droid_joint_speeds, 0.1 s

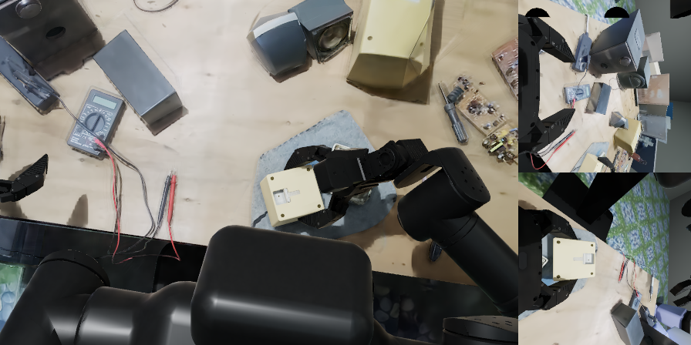R joints -7 -45 38 -126 10 26 77, 242 -31 44, -25 58 -78, 92 40 -1, 91. L joints 36 10 61 -133 5 39 -75, 260 448 147, 73 -32 -61, -38 -92 3, 108. Camera 97 16 1103, 17 2 -99, 14 -99 0

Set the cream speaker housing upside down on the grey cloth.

[0.13, -0.18, -0.17, -0.29, -0.03, -0.23, -0.13, 0.40, 0.00, 0.00, 0.00, 0.00, 0.00, 0.00, 0.00, 0.00]
